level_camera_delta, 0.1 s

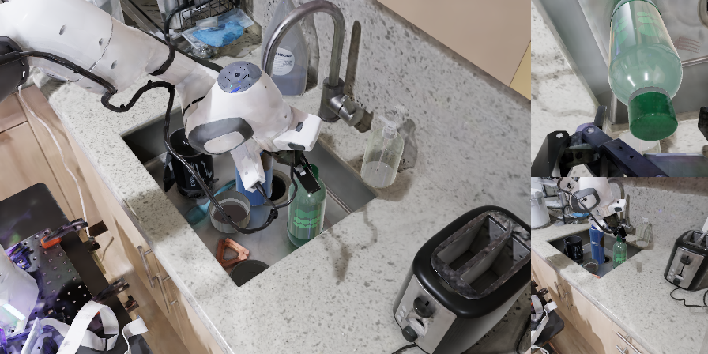R 93 884 721, 40 91 13, -33 0 95, 86. Camera 969, 0 78 63, 100 0 0

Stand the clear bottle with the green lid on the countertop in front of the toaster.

R502503501500500499483
